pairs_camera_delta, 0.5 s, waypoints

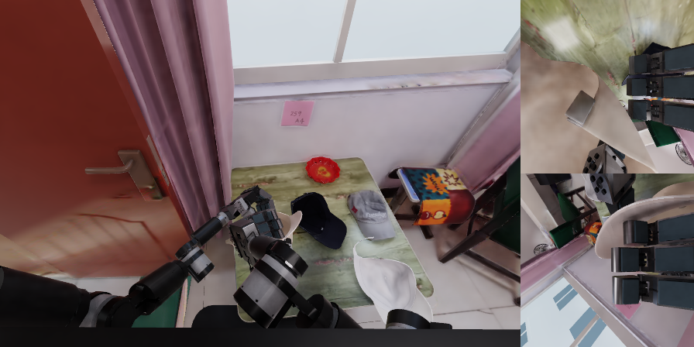R 73 174 685, 89 -25 39, 46 48 -75, 0, tips -113 -76 121, -89 -85 107, -57 -91 105, -34 -107 99. L 38 174 867, 63 78 4, 20 -20 96, 34, tips -110 66 131, -102 105 130, -79 124 130, -57 144 124. Base. Camera 1076, 0 -66 -75

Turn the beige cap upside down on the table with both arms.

R: position x=+0 y=+0 z=+0 thumb thumb_x=+0 thumb_y=+0 thumb_z=+0 index index_x=+0 index_y=+0 index_z=+0 middle middle_x=+0 middle_y=-1 middle_z=+0 ring ring_x=+0 ring_y=+0 ring_z=+0 | L: position x=+4 y=-2 z=+2 rotation rx=+0.0 ry=-0.1 rz=+0.1 grip=-15 thumb thumb_x=+0 thumb_y=+4 thumb_z=-3 index index_x=+9 index_y=-11 index_z=-6 middle middle_x=+8 middle_y=-11 middle_z=-6 ring ring_x=+8 ring_y=-11 ring_z=-6 | base forward=+0 left=+0 turn_left=+0.0
